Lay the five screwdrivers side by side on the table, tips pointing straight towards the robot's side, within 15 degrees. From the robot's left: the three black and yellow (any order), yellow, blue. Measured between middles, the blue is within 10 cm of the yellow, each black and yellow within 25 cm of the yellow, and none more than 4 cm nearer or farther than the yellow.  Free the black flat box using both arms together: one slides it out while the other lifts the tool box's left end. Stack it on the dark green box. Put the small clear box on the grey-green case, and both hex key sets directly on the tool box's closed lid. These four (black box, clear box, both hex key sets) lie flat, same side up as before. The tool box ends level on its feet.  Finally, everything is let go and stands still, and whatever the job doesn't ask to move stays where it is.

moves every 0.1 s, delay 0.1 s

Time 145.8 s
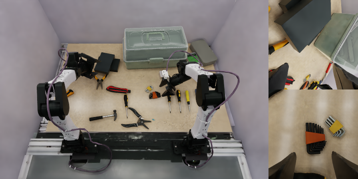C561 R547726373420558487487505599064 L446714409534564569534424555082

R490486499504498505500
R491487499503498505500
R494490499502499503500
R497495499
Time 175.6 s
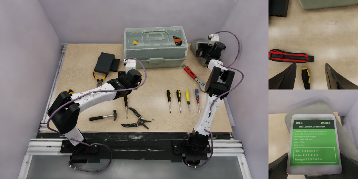C561 R631725452506538592600500494082 L496709377505562578600499494052

R507501500500503500511 L488527467497489499500
R503499500 L488526468497489499500
L488526468497489499500
R498498501 L487527468497489499500
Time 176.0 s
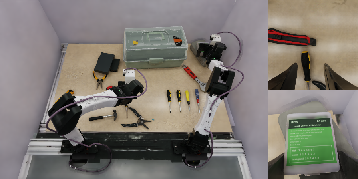C561 R634725452509538592600500490092 L494719366501568573600500499049

R497492489 L489517479499490499500
R495485477 L490508490501492500500
R494479466 L492499499503493500500
R494467460 L492498502504494500500
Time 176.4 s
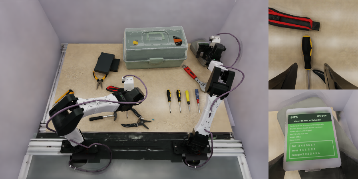C561 R633727447509540591599500490092 L493723360498571571600499504049

R491460458 L492498503503495501500
R489457462503498499500 L493498503503496501500
R486461466504498499500 L493498502503497502500
R485467472504497499500 L495499501502498501500
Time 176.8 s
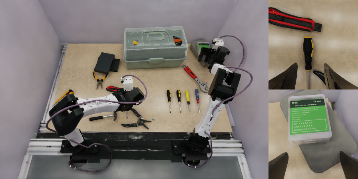C561 R632719436511540591599500488092 L492723360496569572600499507049

R485475475503497499500 L496499500
R487481478502497500500
R488483480501497500500
R489483483502497500500
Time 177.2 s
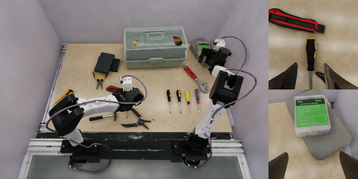C561 R630715430511539591599500488092 L491723360494568573600500508049

R490483485502497500500
R490484485502497500500
R490485485502497500500
R489486485501496500500
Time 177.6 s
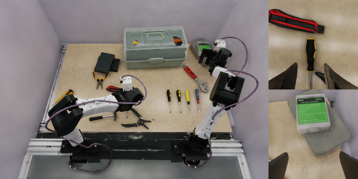C561 R629714427512539591599500487092 L491722360494568573600499508049

R490486487501496500500
R490487490502496500500
R490490491501496500500
R490493491501496500500
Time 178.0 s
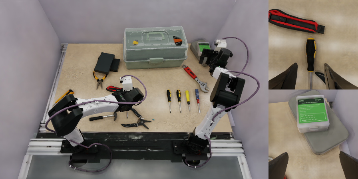C561 R629712426512539592599500487092 L491723360494568573600499508049

R490492492501496500500
R490492492501496500500
R492491495501497500500
R494491498
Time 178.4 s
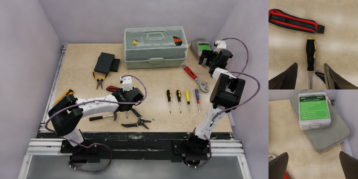C561 R628711425510538592599500489092 L491723360494568573600499508049

R497497499
R498504499
R498506499
R499506499
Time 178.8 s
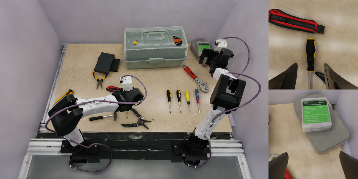C561 R627709424509537593599500490092 L491723360494568573600499508049

R499505500
R500504500
R500504500
R500504499
R500504499
R500504499
R501504499
R501504499
R501504499
R500503500
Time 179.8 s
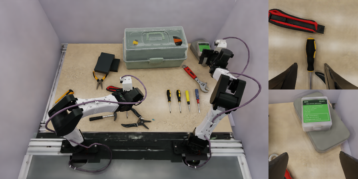C561 R627709424509537592600500490092 L491723360494568573600499508049

R500503500
R500502500
R501502500
R501502500
R501502500 L499512510
R500502500 L498523520
R500502500 L499522520
L499528521
